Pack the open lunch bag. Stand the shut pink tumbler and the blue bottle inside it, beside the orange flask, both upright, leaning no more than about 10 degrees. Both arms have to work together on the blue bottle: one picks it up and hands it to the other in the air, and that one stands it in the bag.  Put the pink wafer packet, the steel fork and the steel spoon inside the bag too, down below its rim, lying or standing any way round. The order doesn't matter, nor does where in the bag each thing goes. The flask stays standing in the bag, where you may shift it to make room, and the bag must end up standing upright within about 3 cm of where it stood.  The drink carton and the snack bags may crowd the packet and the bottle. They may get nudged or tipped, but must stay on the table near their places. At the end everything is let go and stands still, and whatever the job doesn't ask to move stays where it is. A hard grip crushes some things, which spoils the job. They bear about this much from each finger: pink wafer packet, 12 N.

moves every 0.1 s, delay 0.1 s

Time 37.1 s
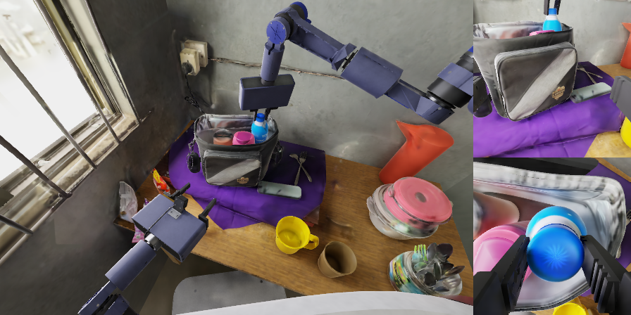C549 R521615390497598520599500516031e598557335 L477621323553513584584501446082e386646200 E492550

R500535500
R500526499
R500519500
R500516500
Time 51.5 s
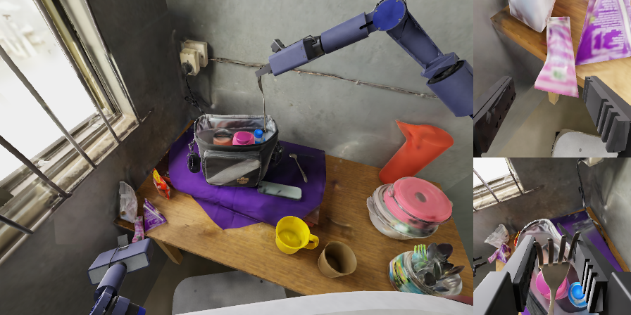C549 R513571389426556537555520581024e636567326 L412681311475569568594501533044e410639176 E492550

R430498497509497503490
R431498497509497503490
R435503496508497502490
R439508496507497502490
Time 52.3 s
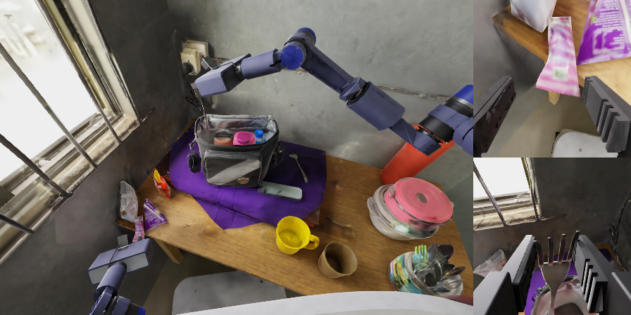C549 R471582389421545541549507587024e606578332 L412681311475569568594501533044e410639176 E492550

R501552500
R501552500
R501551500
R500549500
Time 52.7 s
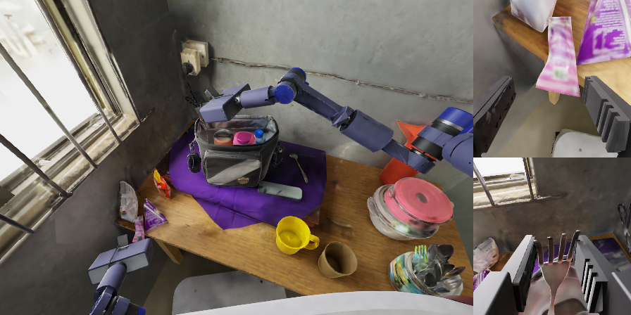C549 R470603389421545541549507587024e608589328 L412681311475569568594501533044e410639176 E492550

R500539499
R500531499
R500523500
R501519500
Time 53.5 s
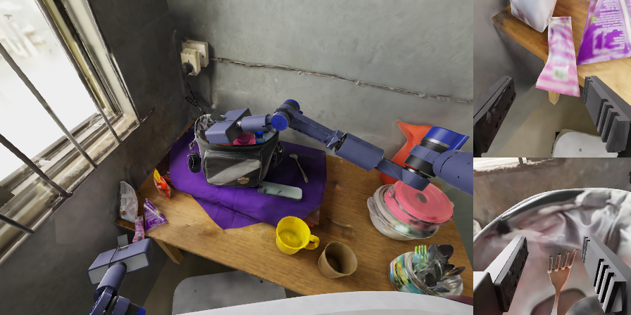C549 R472623390421545542550507586036e609598324 L412681311475569568594501533044e410639176 E492550

hold
hold
hold
hold
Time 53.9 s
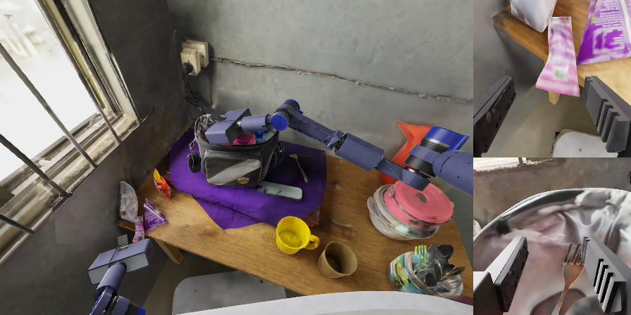C549 R472623390421545542550507586035e609598324 L412681311475569568594501533044e410639176 E492550

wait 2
R500489500
R500478500
R516470500497502498487
R530465500494504495487
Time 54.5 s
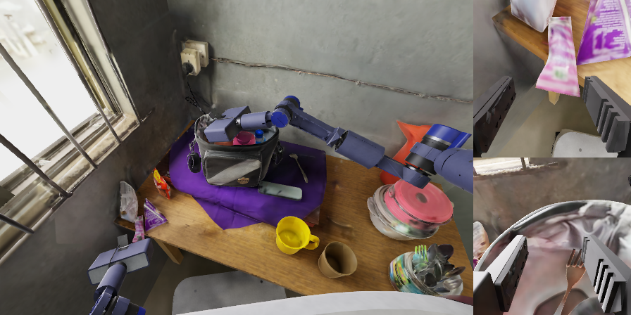C549 R472619388422547541550508586032e610596325 L412681311475569568594501533044e410639176 E492550

R550480501491507492493
R563496499488509490500
R569503499487510489500
R568502498487509490500
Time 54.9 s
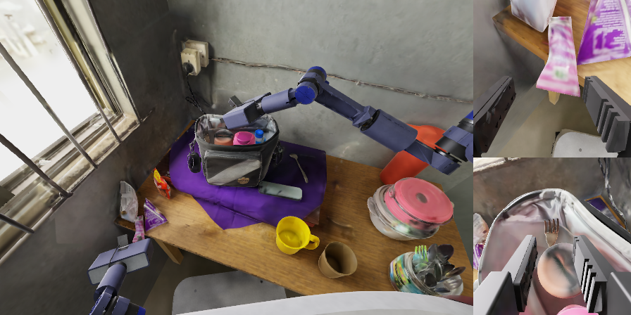C549 R493612388432561541560515578023e622585327 L412681311475569568594501533044e410639176 E492550

R567501499487509490500
R567502499487510490500
R567502498487510489500
R568501498487510489500
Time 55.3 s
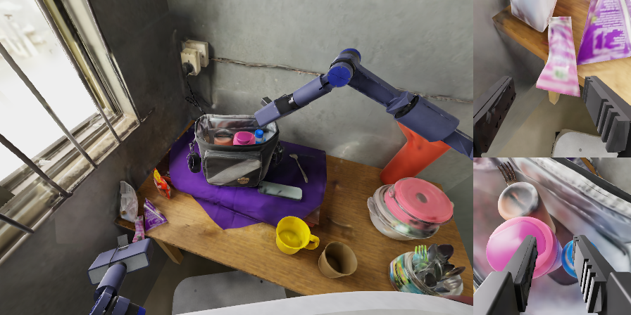C549 R521613385448578534573519566023e636577324 L412681311475569568594501533044e410639176 E492550

R567501498486510490500 L501505503500499499508
R567502497486510490500 L502510505500499499508
R566509497486510489500 L502511506
R564516498486511488500 L502511506500499500500
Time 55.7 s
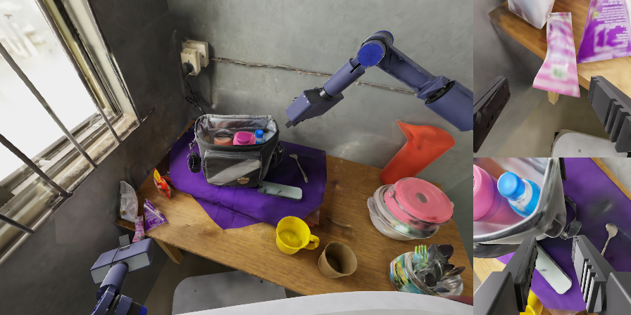C549 R549614383465591523584519551023e645570321 L412684312475569568594501533052e410640177 E492550

R550534498486513487500 L501510507
R538549498487514486500 L500508508
R520558498490512487500 L498507509
R506564498491510488500 L497506509
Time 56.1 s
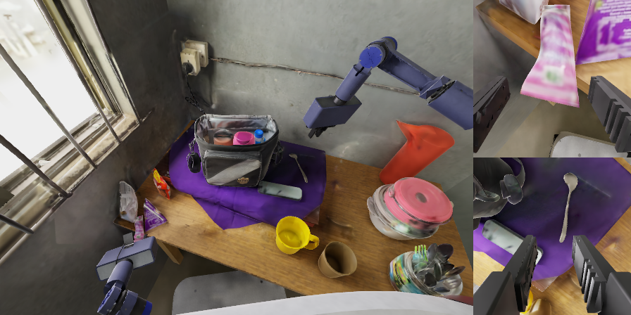C549 R570629383486599510595510529023e645569321 L412688315475569568594501534052e411641180 E492550

R500561498493507491500 L499503505
R499556498496505493500
R499553499498503496500
R499551499498501498500
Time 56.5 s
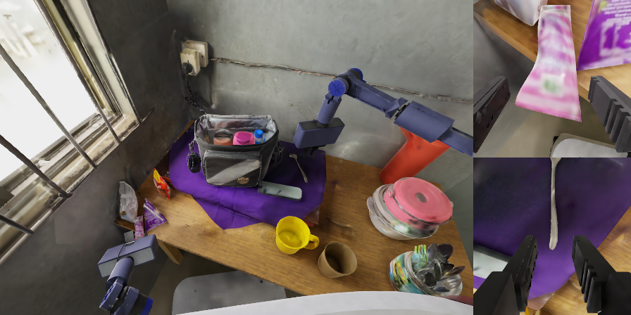C549 R570654383499600502598501519023e636578324 L412689316475569568594501534052e411642182 E492550

R500541499
R499531498
R499516499
R500504499
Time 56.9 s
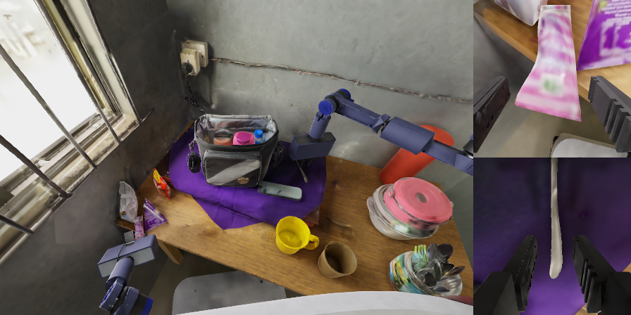C549 R570668383500600500598500518023e633584323 L412689316475569568594501534052e411642182 E492550

hold
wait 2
R500507504 L499503503
R500513507501499500500 L498505506
R499513506 L497503509500499500495
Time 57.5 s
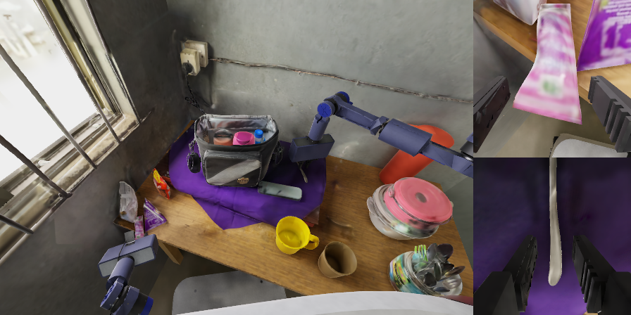C549 R570671384500600500598499518023e632586323 L411690317475569568594501534052e411642182 E492550

R499511503 L497501510500499500495
R500509501 L498500510500500500495
R500508500 L497500509
R500508500 L497500509
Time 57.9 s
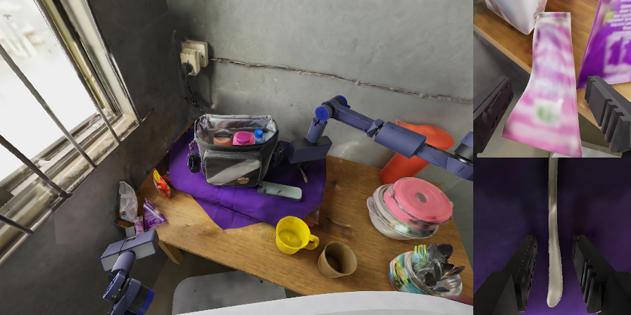C549 R570675385500600501598499519023e630587323 L411690321474569568594500535047e411643186 E492550

R500508500 L497500509
R500505500 L499500506
L500499502
hold
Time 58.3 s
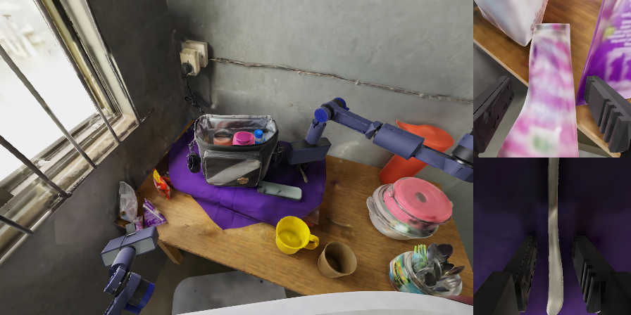C549 R570677385500600501598500519023e630588323 L410690324474569568594500535047e410644189 E492550

hold
R500501499499499500477
R500501499499499500477
R501501500499500500489
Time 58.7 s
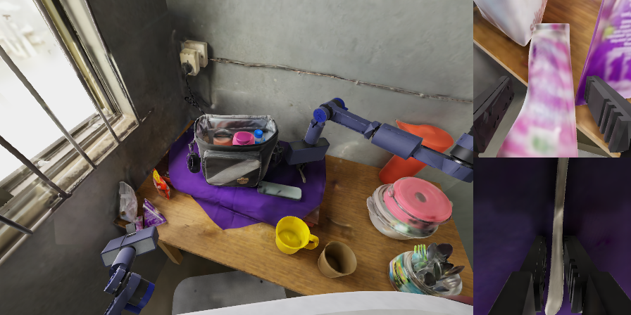C549 R568677385499600501598501520009e629588323 L410690324474569568594500535046e410644189 E492550

R501501499500500500494
R501501499500500500494
R501501500500500500494
hold
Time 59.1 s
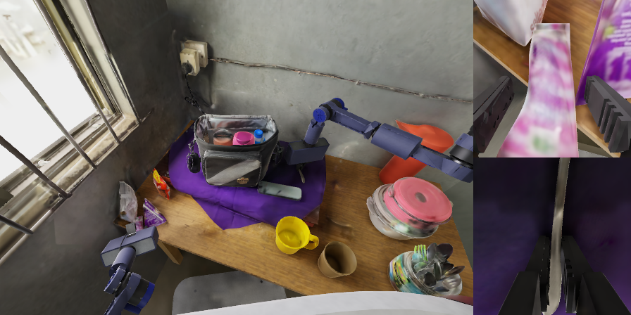C549 R568677385499600500598501520007e629589323 L410690324474569568594500535047e410644189 E492550

hold
R501490499 L500501499500500501495
R501479499 L500502499501501501495
R502466501 L500502499501501500495
R500456501500499500494 L500501499500500500495
R500445501500497500494 L500500500499500500495
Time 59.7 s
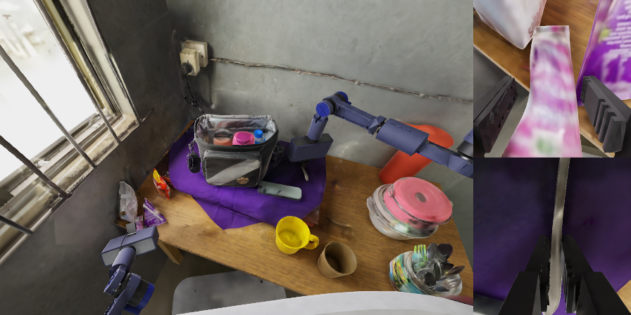C549 R570669384500600499598500521007e631584324 L410690324475568569594500534041e410644189 E492550

R500438501501496500494 L500500500500500500495
R500434501501495500494 L500500500500500500495
R500434501501495500494 L500500499500500501495
R499434501501494500494 L500500500500500500495
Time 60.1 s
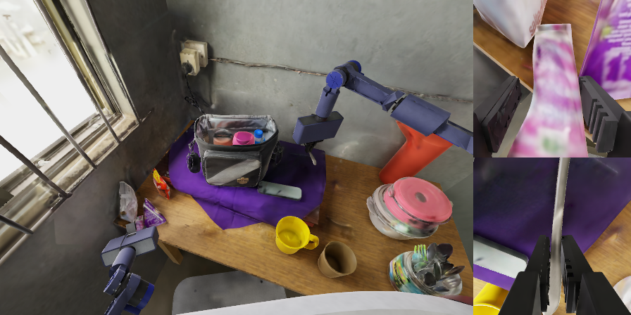C549 R570643384501600500597500526007e634573326 L410690324474568569594501534036e410644189 E492550

R498434501501494500494 L500501500500500500495
R486438502501488500494 L500500500500500500495
R474443503502481500494 L500500500500500500495
R455460503503473499494 L500500500500500500495
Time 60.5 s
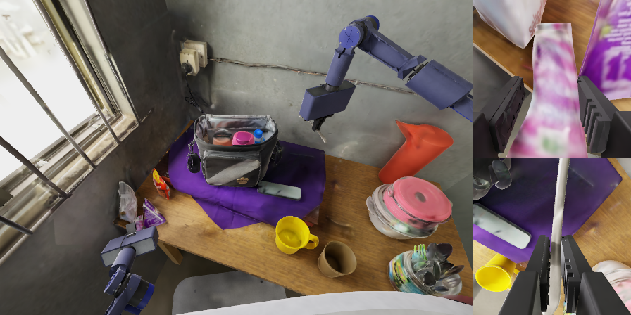C549 R567616385501600501591499541007e630561329 L410690324474568569594501534032e410644189 E492550

R442475504504467498494 L500500500500500500495
R434490504504465498494 L500500500500500500495
R434499504504465498494 L500501499500500500509
R433502504504465498494
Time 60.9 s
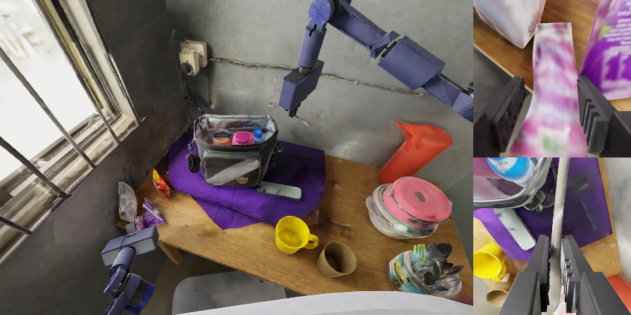C549 R543607387501600507561494579007e611554334 L410690324474568569594501534031e410644189 E492550

R433503504504465498494
R432503503504465498494 L501490498
R433503503504465498494 L502480496
R435504503504467498494 L502469494
